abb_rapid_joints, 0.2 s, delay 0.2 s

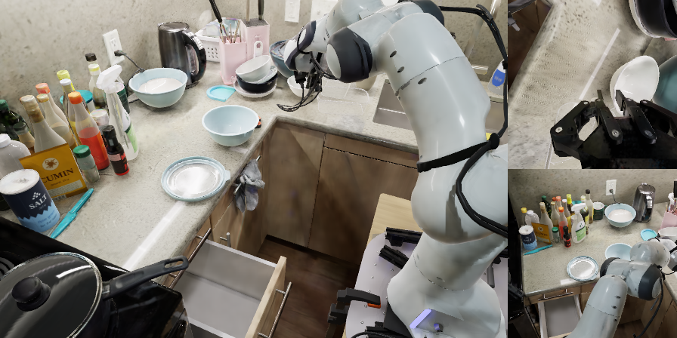R joints -40 55 -20 -77 32 153 73, 474 -695 57, 25 -36 -90, 51 -74 44, 30. Camera 167 482 674, 32 -69 -65, -91 -42 0
MoveAbsJ [-39.9,55.1,-20.0,-77.0,31.6,153.1,73.3], vmax, fine, tool0;
g_MoveTo 30.5;

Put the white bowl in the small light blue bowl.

MoveAbsJ [-40.4,58.0,-19.9,-72.7,31.5,153.0,74.1], vmax, fine, tool0;
g_MoveTo 0.4;
